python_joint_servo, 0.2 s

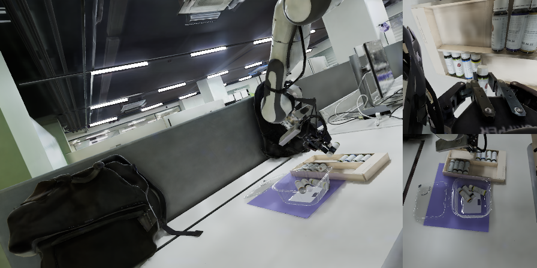R joints -1 51 -20 -90 -3 116 82, 538 -255 63, -45 -20 -87, 89 -19 -42, 22. Camera 70 572 362, 85 -52 -5, -50 -79 -37
arm.servo_j([-0.026, 0.883, -0.346, -1.571, -0.057, 2.027, 1.424])
arm.gripper.move(0.022)

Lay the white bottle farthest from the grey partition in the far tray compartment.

arm.servo_j([-0.037, 0.886, -0.332, -1.562, -0.036, 2.034, 1.398])
arm.gripper.move(0.000)
